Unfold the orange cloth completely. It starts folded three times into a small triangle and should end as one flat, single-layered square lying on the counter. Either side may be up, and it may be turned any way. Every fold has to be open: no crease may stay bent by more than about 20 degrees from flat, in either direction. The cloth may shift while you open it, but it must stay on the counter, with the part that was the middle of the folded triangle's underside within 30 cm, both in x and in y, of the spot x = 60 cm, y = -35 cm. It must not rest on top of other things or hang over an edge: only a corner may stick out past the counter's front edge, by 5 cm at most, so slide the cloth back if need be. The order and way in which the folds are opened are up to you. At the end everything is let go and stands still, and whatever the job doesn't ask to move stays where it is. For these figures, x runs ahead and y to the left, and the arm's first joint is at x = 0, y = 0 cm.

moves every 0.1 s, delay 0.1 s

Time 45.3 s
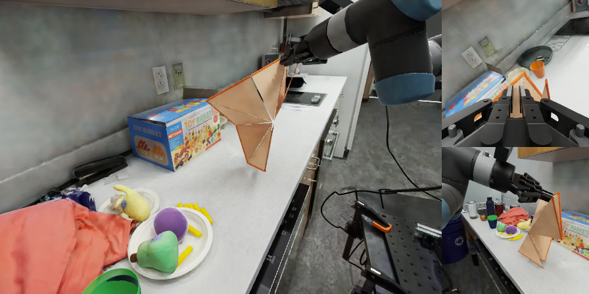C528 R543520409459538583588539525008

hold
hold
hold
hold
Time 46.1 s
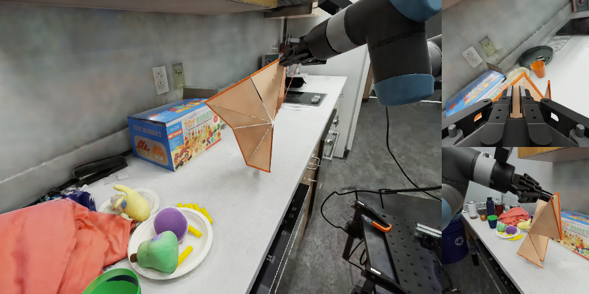C528 R542521409459537583588539526008

R502497495503500501491
R504495490506499502491
R506493485509499504491
R507491481511499505491
R506491482510499504491
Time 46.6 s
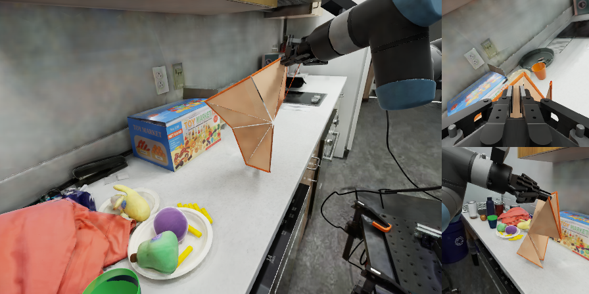C528 R543520407458533585587540528008

R507491481510500505491
R507491480511500505491
R508491478511500505491
R508491477512500505491
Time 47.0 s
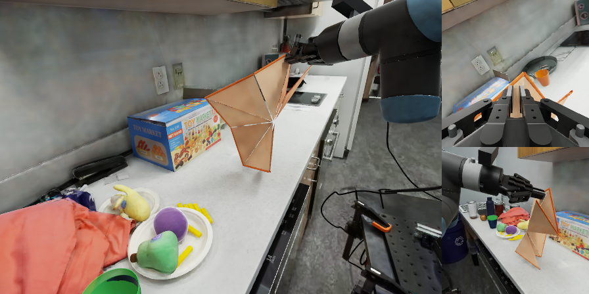C528 R545518403457525587586540531008

R507493480511500504491
R507494480511500504491
R507495480511500505491
R507495479512499505491
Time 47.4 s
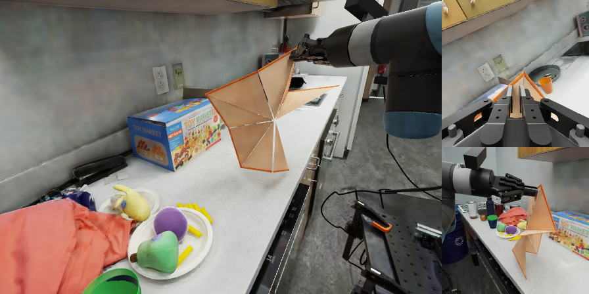C528 R546516398456515589584540535008

R508495478512499505491
R507495481510499504491
R507496481510500504491
R506497482510500504491
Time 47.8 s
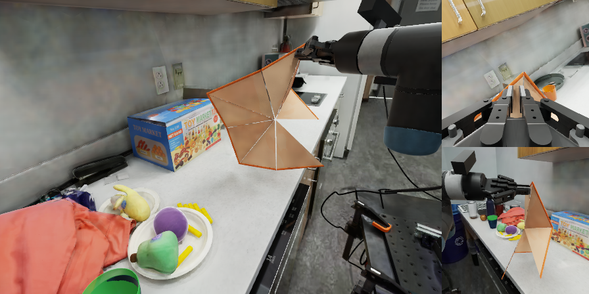C528 R548515393455504589582540540008

R506497483510500504491
R506498483509500504491
R506498484508500504491
R505498486508500504491
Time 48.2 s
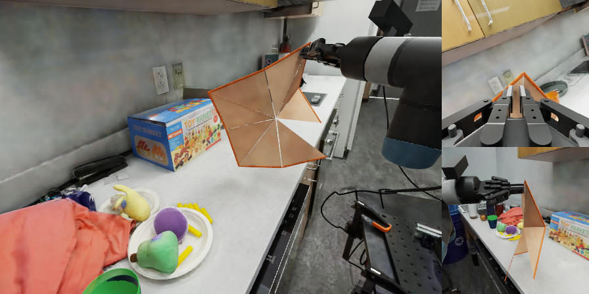C528 R549514389455496589581540543008

R505498488507500503491
R504499489506500503491
R504499490506500502491
R503500490505500502491
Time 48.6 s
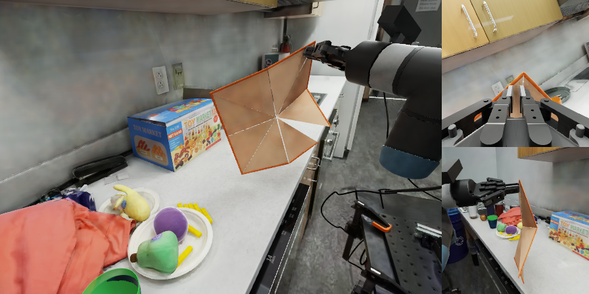C528 R551514386455489589580539545008

R503500491505500502491
R503500492504500502491
R503500492504500502491
R503500493504500502491
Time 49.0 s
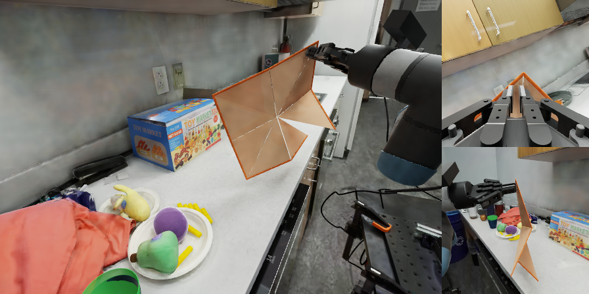C528 R551514384456485588579539547008

R502500494503500501491
R502500494503500501491
R502500495
R502500495503500501491
